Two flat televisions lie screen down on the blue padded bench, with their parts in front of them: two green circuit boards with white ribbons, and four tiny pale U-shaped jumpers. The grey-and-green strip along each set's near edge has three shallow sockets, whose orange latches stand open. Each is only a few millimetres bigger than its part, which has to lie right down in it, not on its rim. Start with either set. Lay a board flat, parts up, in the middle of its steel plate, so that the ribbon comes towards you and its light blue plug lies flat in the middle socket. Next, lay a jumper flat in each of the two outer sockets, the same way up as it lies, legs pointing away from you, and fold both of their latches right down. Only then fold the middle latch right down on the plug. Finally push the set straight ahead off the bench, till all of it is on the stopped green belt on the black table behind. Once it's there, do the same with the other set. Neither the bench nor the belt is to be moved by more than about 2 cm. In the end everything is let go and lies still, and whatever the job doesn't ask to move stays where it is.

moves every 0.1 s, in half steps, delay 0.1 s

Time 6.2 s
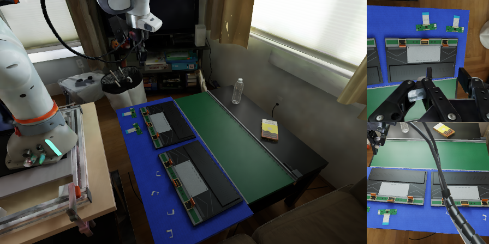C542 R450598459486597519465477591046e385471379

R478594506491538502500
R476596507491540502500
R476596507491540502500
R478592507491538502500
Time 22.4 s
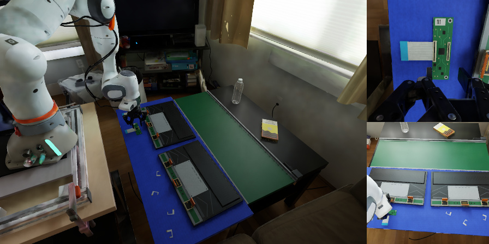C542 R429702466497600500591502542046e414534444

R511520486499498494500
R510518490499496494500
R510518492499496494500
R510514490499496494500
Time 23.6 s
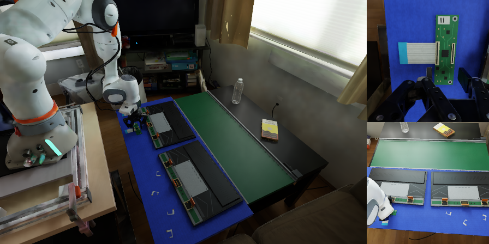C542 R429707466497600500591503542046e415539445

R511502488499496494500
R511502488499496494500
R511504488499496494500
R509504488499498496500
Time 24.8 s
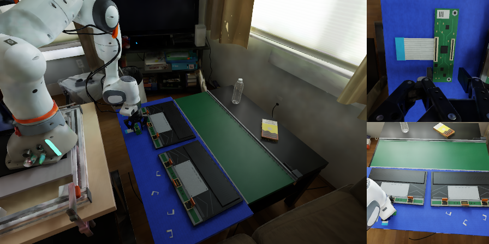C542 R430708464499600500590501543046e415540445

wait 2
R498504500
R498508500500498498500
R498510500
R498512500
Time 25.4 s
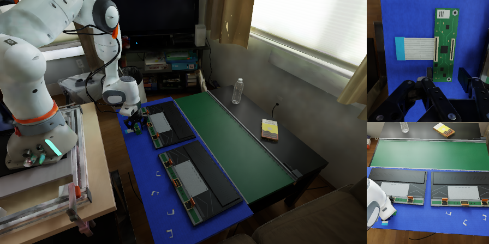C542 R430708464500600500590500543046e415540445

R500512500
R502510500
R502508500
R502508500
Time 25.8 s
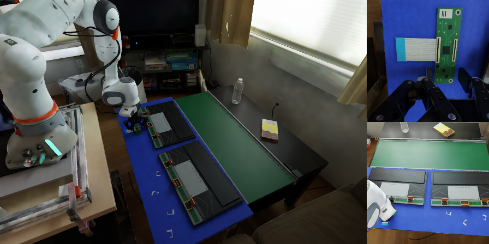C542 R430709464500600500590500543046e415542445

R502508500
R502508500
R502506502
R502506502
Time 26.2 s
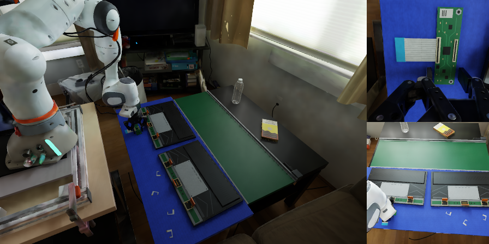C542 R430710464500600500590500543046e415543445

R502506502
R502508500
R500508500
R500508500
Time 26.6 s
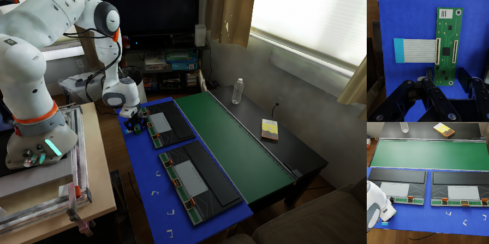C542 R430711464500600500590500543046e415543445

R500506500
R500508500
R500508500
R500508500
R500508500
R500508500
R500508500
R500508500
R500508500
R500508500
R500506500
R500502500
R500502500500500500460
R500502500500500500460
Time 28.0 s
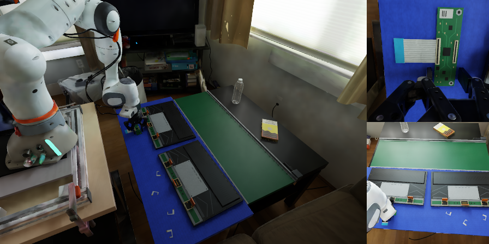C542 R430711464500600500590500544044e415543445

R502504500500500500460
R500500500
hold
R500498500
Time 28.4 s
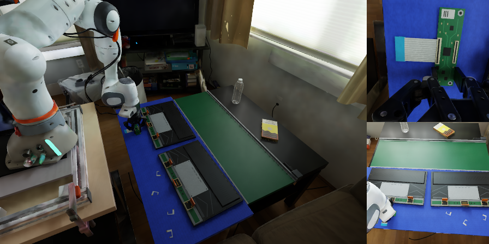C542 R429711464500600500590500544033e415543445

R500498500500500500514
R500498500500500500468
R500498500500500500468
R500498500500500500464
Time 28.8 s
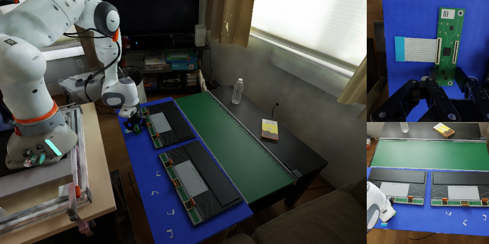C542 R429710464500600500590500544035e415543445

R500498500500500500468
R500498500500500500468
R500498500500500500468
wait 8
R500482500
R500466500
R500438500
R500410498
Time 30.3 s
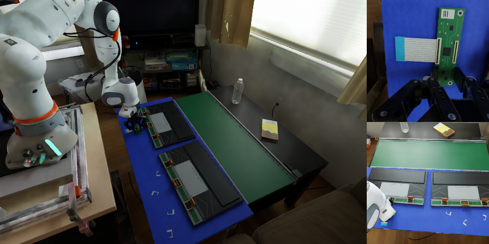C542 R429710465501600500590499544033e415542445

R528398504
R555396510497502503490
R575420512497502505490
R583444514497504505490
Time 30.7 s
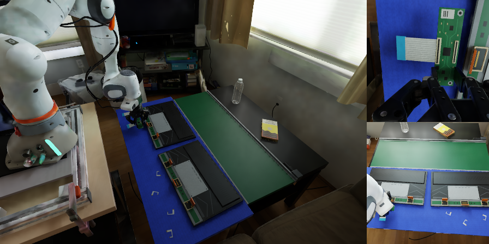C542 R435699468502600502590497544032e413533445

R564468508497504505490
R565486512495504505490
R568496519495502503490
R575500524
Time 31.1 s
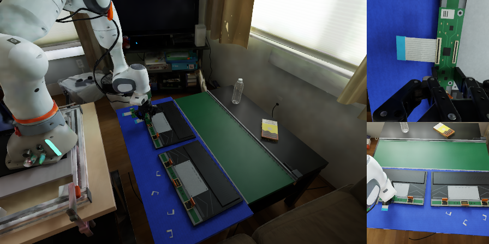C542 R446693469501600502591498542032e412528444

R574506526
R551510517
R546516514495504503490
R540520513495504503490
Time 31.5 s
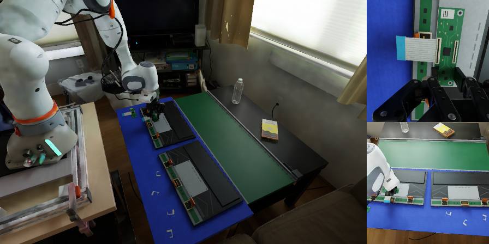C542 R458692473501600502591498542032e412529444

R534518512495504503490
R533522509495502503490
R527524506495502503490
R523526505495502503490
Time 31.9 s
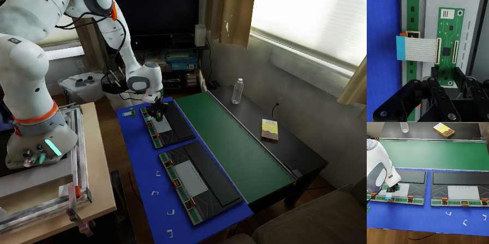C542 R462693475501600502591498542032e413532444

R518526502495504503490
R512528501495504503490
R508526500495502503490
R504522499495502505490
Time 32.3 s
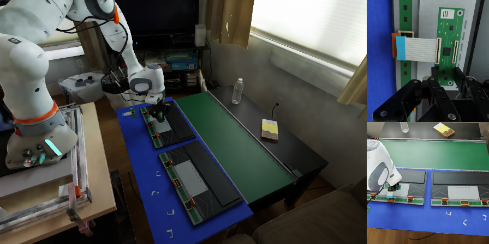C542 R465696476502600502591498542032e414535445

R504516499495502505490
R505512497495502503490
R505510497495502503490
R503510497495504503490
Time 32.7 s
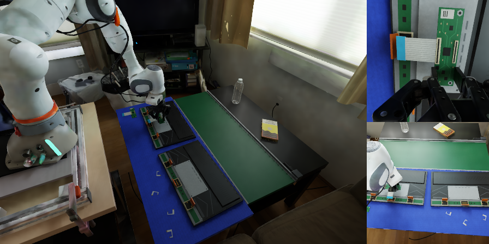C542 R465698476501600502591498542032e414537445

R503510497495504503490
R503510497495502503490
R503510497495502503490
R503510497495502503490
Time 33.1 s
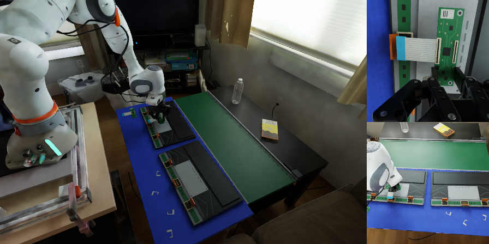C542 R465699476501600502591498542032e414538445

R503510497495502503490
R503510497495502503490
R503510497495502503490
R503508497495502503490
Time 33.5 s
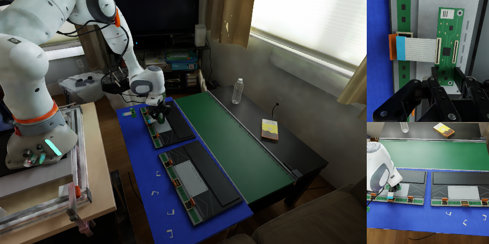C542 R465699476501600502591498542032e414538445

R503508497495502503490
R503506497
R503504497
hold
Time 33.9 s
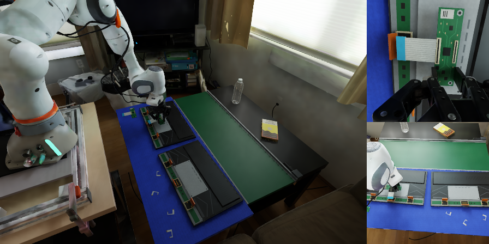C542 R465700476500600500591500541032e414539445

hold
hold
hold
hold
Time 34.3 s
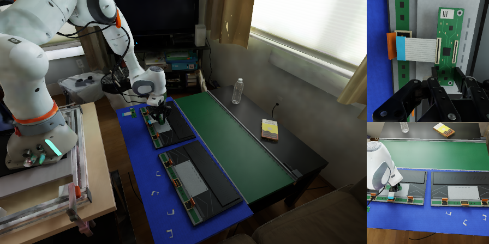C542 R465700476500600500591500541032e414539445

R498506500
R496514501
R496520501500502500490
R496524501
R495520503
R497516503
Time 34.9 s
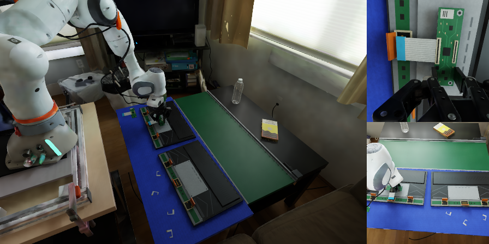C542 R465702475500600499591500541032e414541446

R497514505
R497512505
R497510505
R497508505
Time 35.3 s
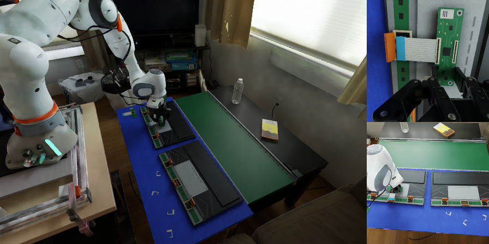C542 R465704475500600499591501540032e414543446

R497506505
R497506505
R497506505
R497506505
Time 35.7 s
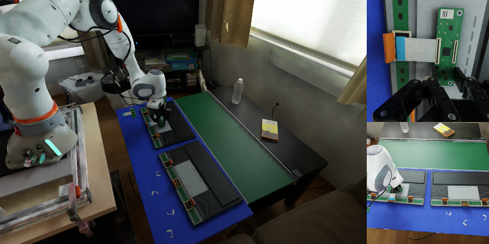C542 R465705475500600499591501541032e415544446

R497506503
R497504503
R495504503
R497504503
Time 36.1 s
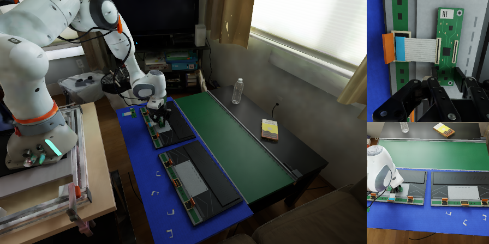C542 R465705475500600499591501541032e415544446

R497506503
R497506503
R500506502
R502504502
hold
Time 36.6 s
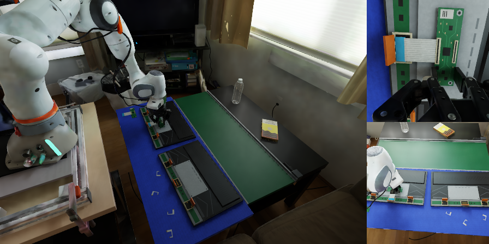C542 R465706475500600499591501541032e414545446

hold
hold
hold
hold
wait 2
